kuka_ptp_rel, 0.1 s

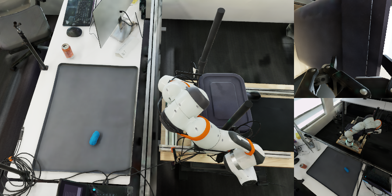R joints 67 35 64 -130 12 96 -48, 145 312 198, -91 -5 -42, -42 -2 91, 87. Camera 609 -148 1454, -45 -3 -89, -7 100 0

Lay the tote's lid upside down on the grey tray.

PTP_REL {A1 0.31, A2 0.23, A3 -0.30, A4 0.56, A5 -0.10, A6 -0.26, A7 0.07}
GRIP(87.6)
